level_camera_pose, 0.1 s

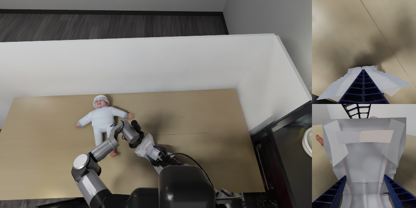R -38 1200 273, -80 21 56, 57 0 82, 78. L -109 1136 317, 12 99 8, 57 -14 81, 0. Camera 1257, 0 88 48, 100 0 0
R490800318420521556557500582078 L473784329512599508557486581000

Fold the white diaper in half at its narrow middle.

R490800318420521556557500582103 L473784329512599508557487581000
